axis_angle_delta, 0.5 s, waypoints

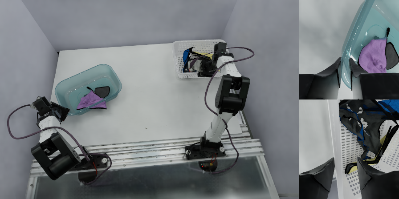R 447 -379 102, 41 31 -86, 91 -3 42, 45. L 270 421 76, 61 20 -77, 72 -54 44, 15. Camera -182 -17 993, 46 -2 -89, -9 -100 -2

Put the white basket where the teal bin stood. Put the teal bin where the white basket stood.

right position: -1.3 0.2 -0.4; rotation: 0.39 0.92 -0.05 3.9; gripper: 4.6
left position: -0.6 -0.6 -1.7; rotation: -0.70 0.56 -0.45 3.1; gripper: 0.0
